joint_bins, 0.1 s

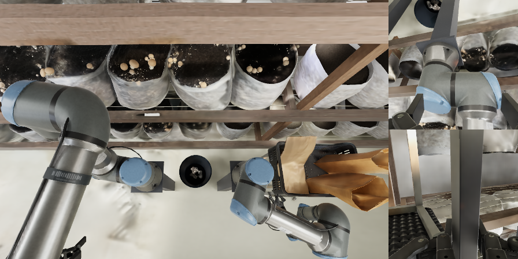R joints 156 -194 -65 -106 134 -5, -74 -541 556, 92 38 7, -38 93 0, 29. L joints 80 -78 -101 -126 96 1, -211 406 1270, 54 -21 -81, 26 96 -7, 87. Camera -103 13 1931, 35 0 -94, -1 -100 0

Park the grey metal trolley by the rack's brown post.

128 128 127 129 128 128 0 128 128 128 128 128 128 255
